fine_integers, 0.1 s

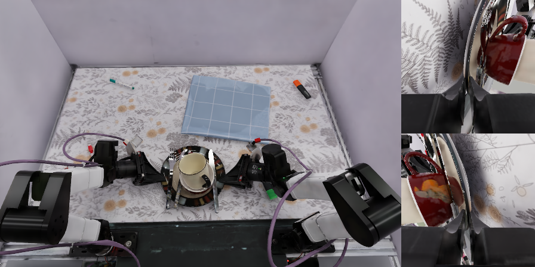R 193 -75 39, 30 82 -49, -12 -47 -87, 5. L 203 137 41, 24 -85 -47, 5 -47 88, 5. Camera -101 15 831, 52 -2 -86, -2 -100 1
19325,-7492,3855,-20664,3128,-2401,549,20278,13701,4055,20549,2032,2228,498

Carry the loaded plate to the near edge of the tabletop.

19791,-7530,3060,-20570,3005,-2616,0,20437,13652,2776,20579,2158,2234,0
